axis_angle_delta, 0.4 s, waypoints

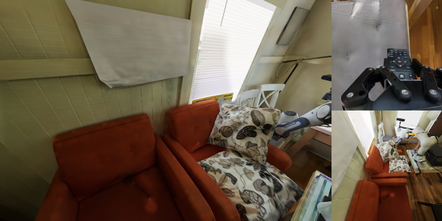R 346 -713 -179, -3 -44 -90, -100 4 1, 55. Camera 256 663 548, 73 -45 -52, -50 -86 3

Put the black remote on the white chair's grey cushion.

position: 0.9 -0.5 -2.0; rotation: 0.13 -0.94 -0.32 0.8; gripper: 1.5
